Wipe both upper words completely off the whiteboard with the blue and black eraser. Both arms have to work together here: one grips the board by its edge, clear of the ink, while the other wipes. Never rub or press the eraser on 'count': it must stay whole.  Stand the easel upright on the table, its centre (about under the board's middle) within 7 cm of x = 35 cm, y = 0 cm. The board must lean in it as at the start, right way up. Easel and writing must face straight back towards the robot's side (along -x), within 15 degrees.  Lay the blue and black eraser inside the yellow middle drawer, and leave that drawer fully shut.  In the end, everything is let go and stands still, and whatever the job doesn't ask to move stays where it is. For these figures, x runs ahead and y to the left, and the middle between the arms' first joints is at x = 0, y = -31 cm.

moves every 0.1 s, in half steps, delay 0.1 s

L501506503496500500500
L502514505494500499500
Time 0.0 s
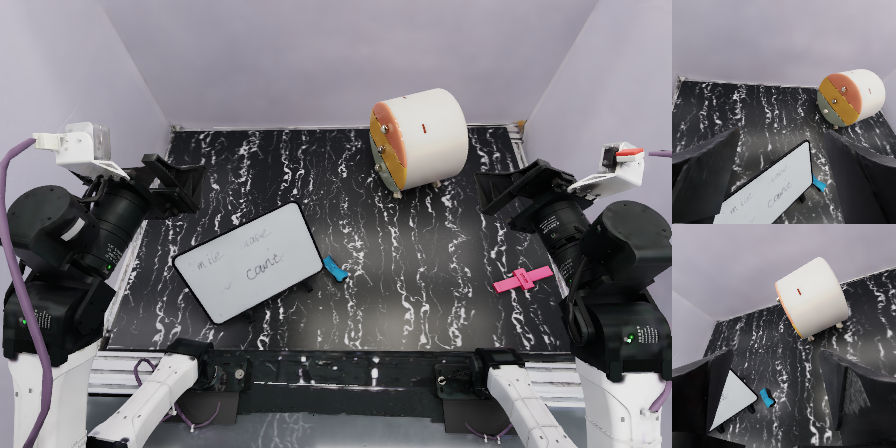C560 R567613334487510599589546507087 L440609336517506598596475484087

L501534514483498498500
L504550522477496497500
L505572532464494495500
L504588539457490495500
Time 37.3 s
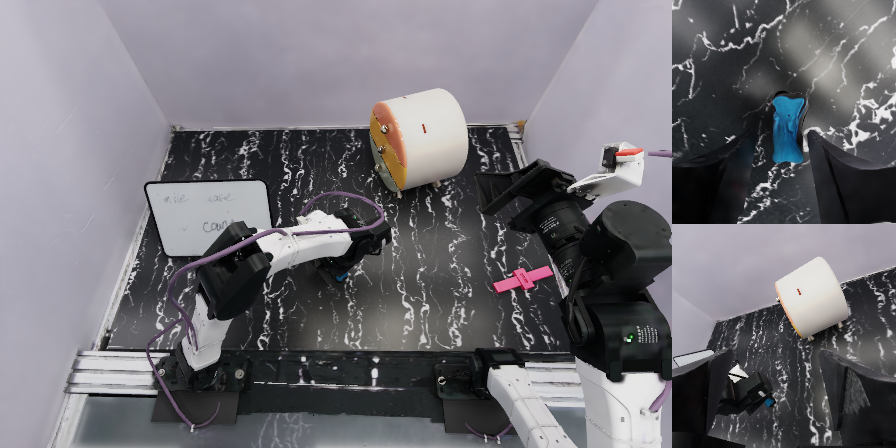C560 R567614334487510599589546507087 L497712338464587534573503568052

L507516504
L507510504
L507506504
L505504503
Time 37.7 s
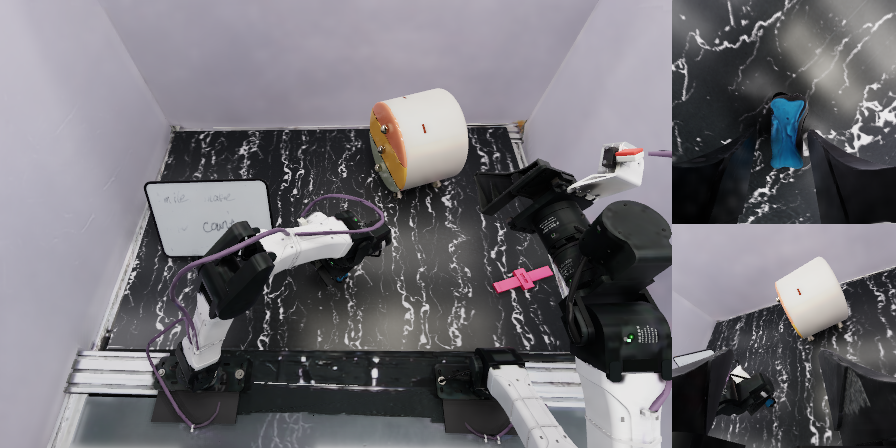C560 R567614334487510599589546507087 L497715339464587534573503568052

L505502503
L504502502
L504502502
hold
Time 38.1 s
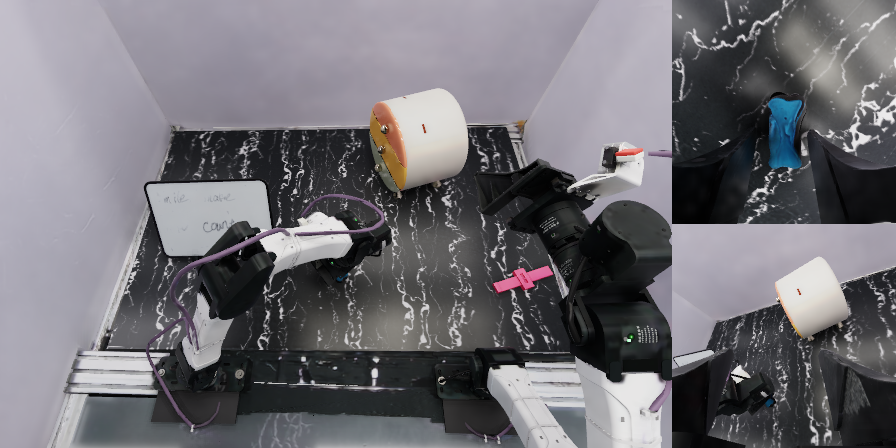C560 R567614334487510599589546507087 L497715339465587535573502568052

hold
hold
hold
hold
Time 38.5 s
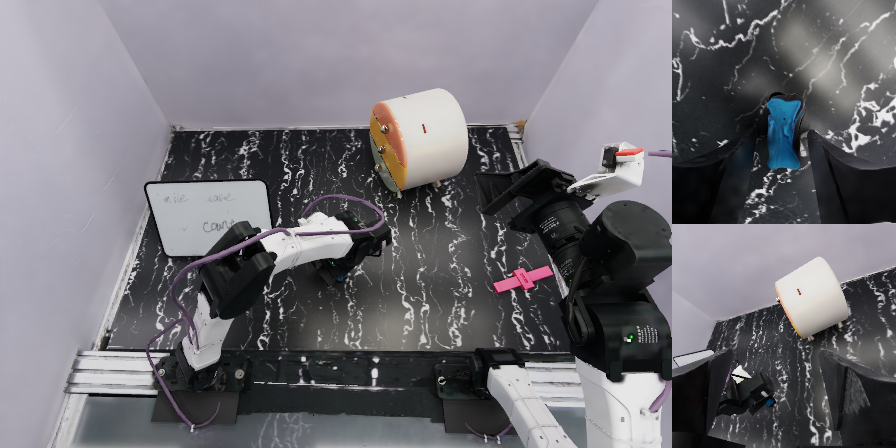C560 R567614334487510599589546507087 L498715339465587535573502569052

R494500508500496500500 L501500498500498500460
R487502516498494499500 L501500498500500500460
R469504538496484498500 L501500498500500500460
R451504558496476498500 L498500499500500500480
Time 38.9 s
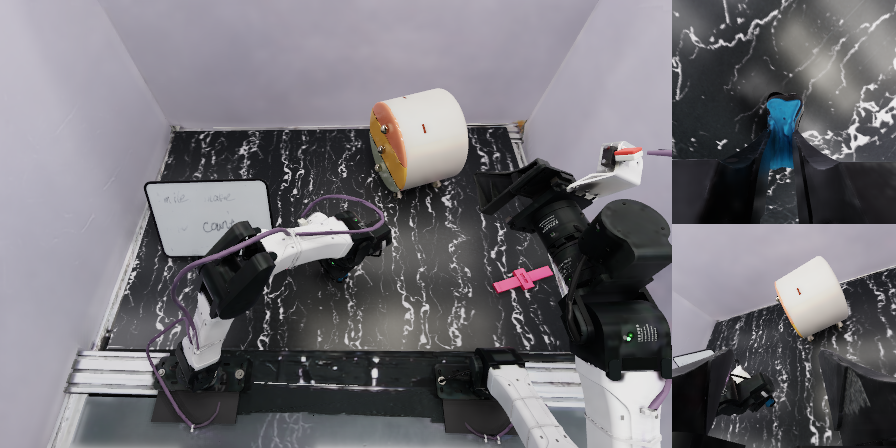C560 R567614334487511599589546507087 L498715339465587535572501569020

R432502568497466496500 L498500499500500500480
R422496569502462496500 L498500499500500500480
R421488562506462497500
R419478554510462498500 L498492499
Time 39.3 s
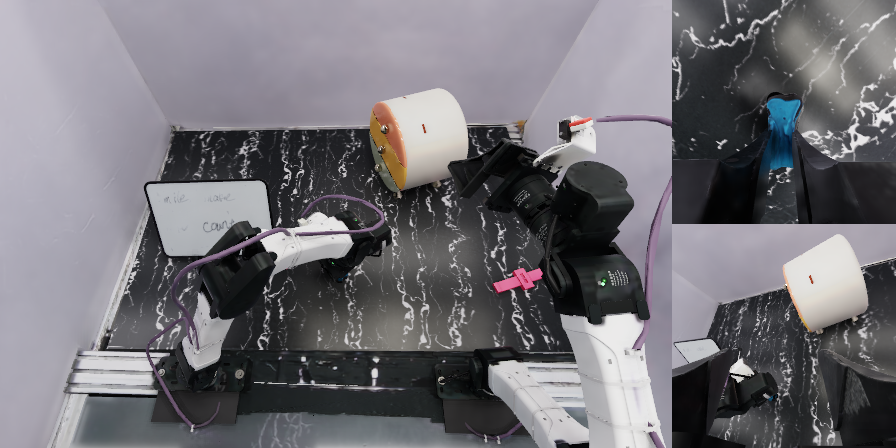C560 R559621346475520595588546514087 L498715339465587535572501569020

R416476550512460499500 L498486499
R414472547514460499500 L498480499
R435464529516468500500 L500480500
R434472526513470500460 L498464499
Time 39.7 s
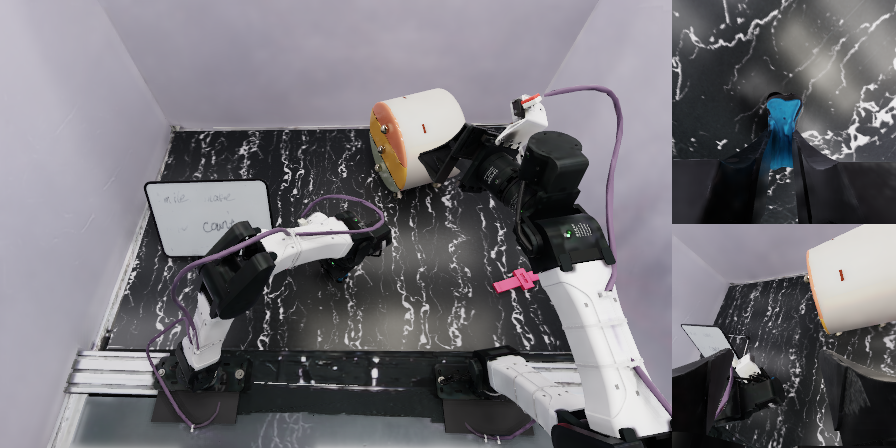C560 R549625356460524588585546526087 L498715339465587535572501569019

R431476527513468500460 L498448499
R418482535513464500468 L500432500
R433484528513470500494 L503436504
R431490522511470501500 L493434505506498497490
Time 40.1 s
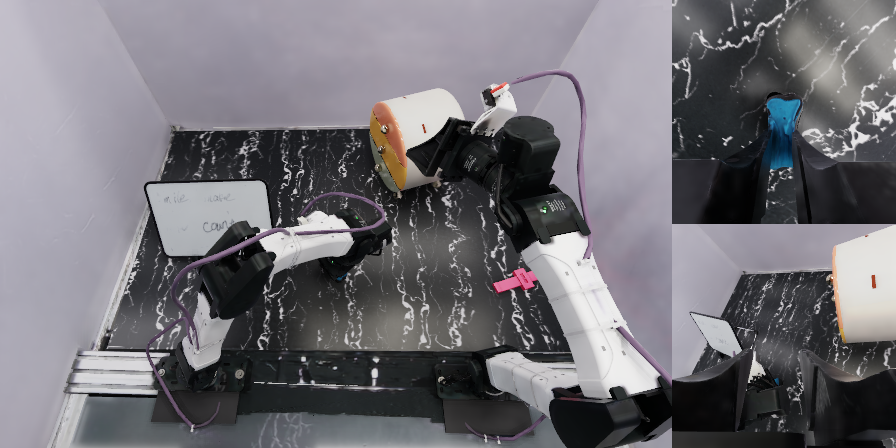C560 R540628362449525582581546536046 L497713339464587534572503569019

R428488520512468502500 L481434506512494495490
R414492524512464502500 L475428509515494492490
R431490519511470501500 L477434508514494494490
R432496516510470503500 L462438511520492497490
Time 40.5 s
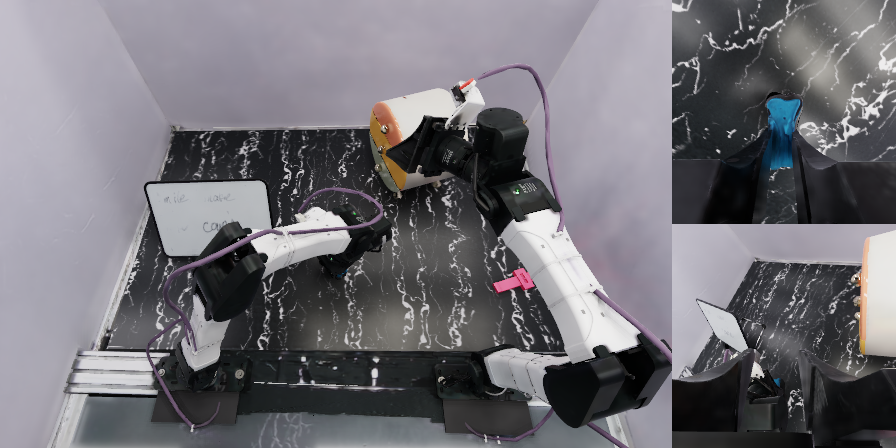C560 R530633367439526575576547545044 L497708339465587535571500570019

R430494512512468504500 L449444518524488497490
R416496516513464505500 L434444521529486497490
R428492511514470503500 L452444526528488495490
R430500508512470504500 L457438534532488490490
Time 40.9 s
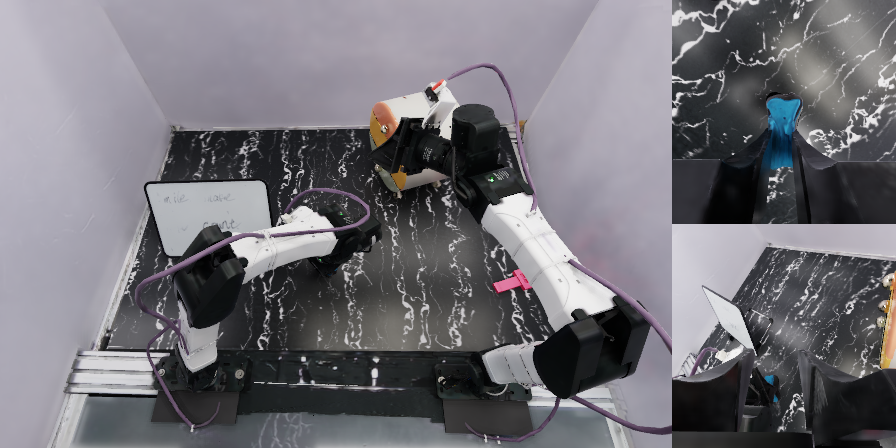C560 R522639371430528566570548553044 L490703338463584539568496573019

R427500504512468504500 L454440534535486489490
R417506507513464505500 L439440533538484489490
R432502504512470504500 L453444532532486490490
R432510500509470505500 L456440535535486489490
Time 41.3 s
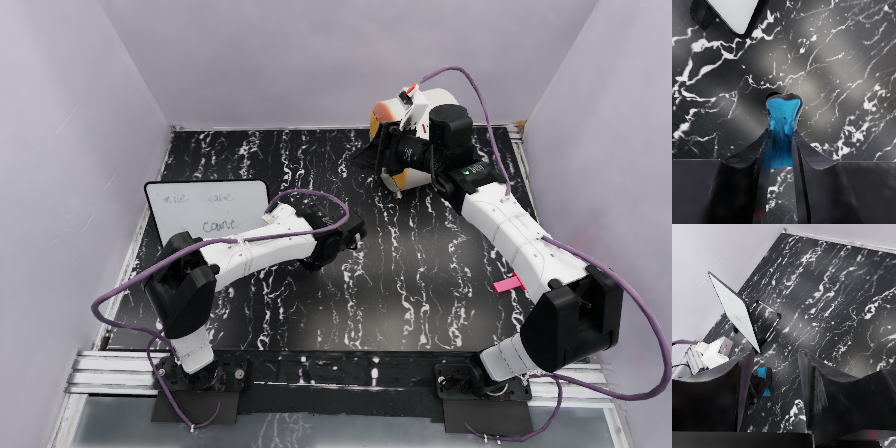C560 R512646373423528557562549561044 L482698340463581546563486576019

R431506497511470506500 L456444535537486490490
R420512498512464507500 L441446534539484491490
R432506495511470506500 L453448532534486491490
R432514491511470506500 L456442535537486490490
